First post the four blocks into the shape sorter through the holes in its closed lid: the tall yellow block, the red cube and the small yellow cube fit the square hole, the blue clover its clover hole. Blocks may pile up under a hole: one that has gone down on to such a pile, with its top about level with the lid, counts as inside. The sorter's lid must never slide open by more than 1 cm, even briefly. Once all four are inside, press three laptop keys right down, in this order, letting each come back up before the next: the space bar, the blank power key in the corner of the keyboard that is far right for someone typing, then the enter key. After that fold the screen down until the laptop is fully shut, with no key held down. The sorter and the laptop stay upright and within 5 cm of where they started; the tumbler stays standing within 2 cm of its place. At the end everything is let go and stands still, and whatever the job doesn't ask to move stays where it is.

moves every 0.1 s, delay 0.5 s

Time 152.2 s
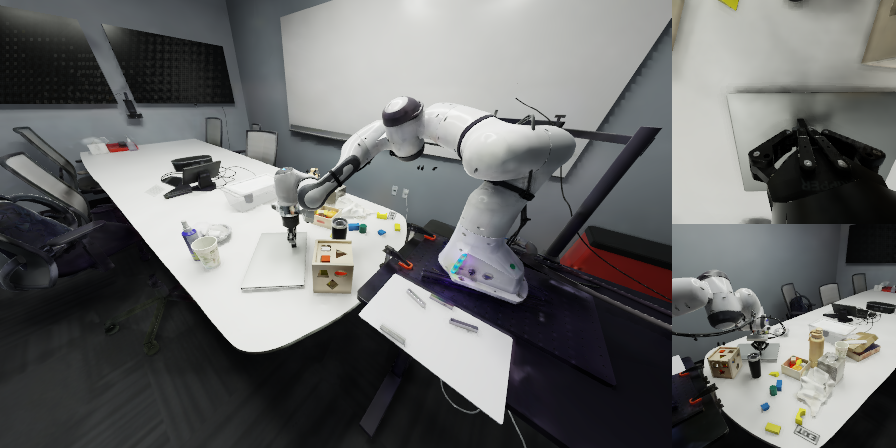C532 R458644431502600498507498400000e561520434

R484504498502499503500
R484504498502499503500
R484495498502499503500
R484486498502499502500
R484472498502499502500
R485457498502499502500
R486443497502499502500
R489434495
R494437495502498500540
R497444495502498499540
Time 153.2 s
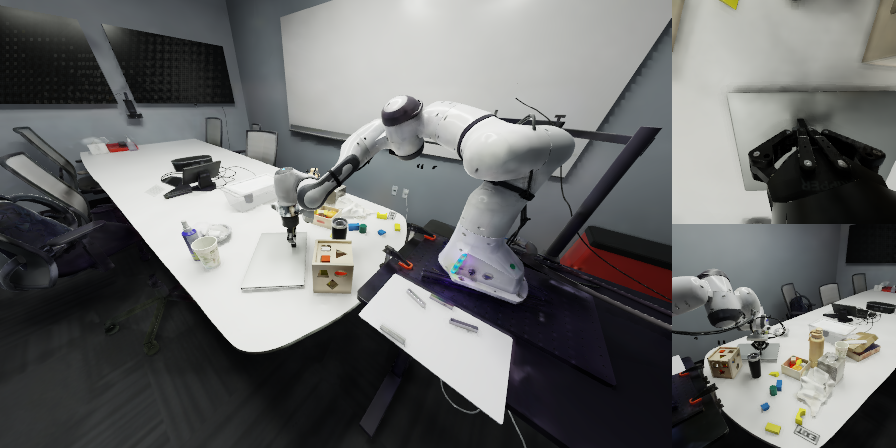C532 R458643431502600498507498400000e560518433

R499457495502498499540
R498467494501498500540
R497477494501498500540
R496484494501498500540
R495487494501498500540
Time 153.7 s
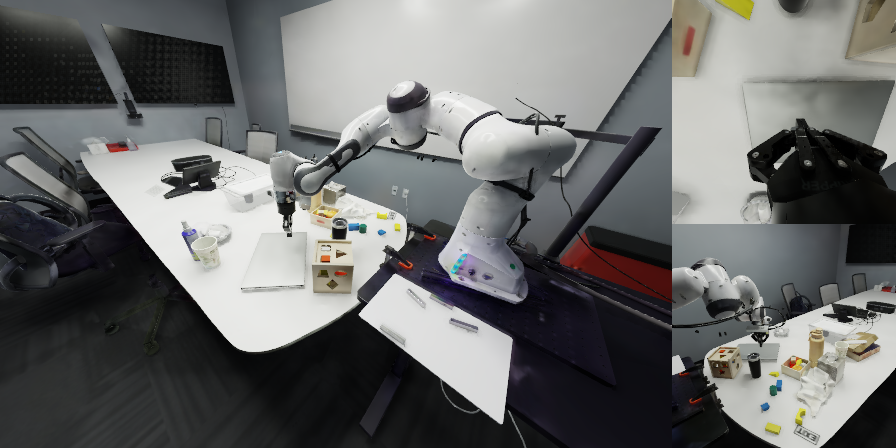C532 R454627432500600499506499400008e562510434

R494488494501499500538
R493488495501499500528
R493487496501499500519
R493488497501499500510
R495492499
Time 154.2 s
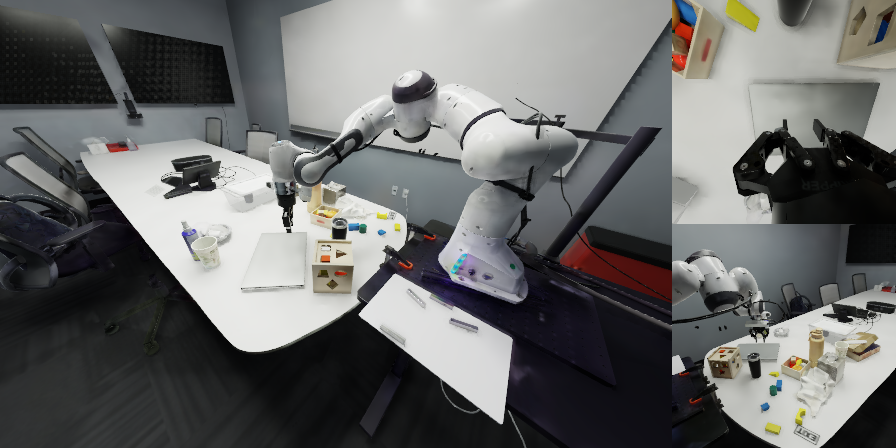C532 R455620432500600500507499400055e564504434

R497496501
hold
R499502501
R499502501
R499502501
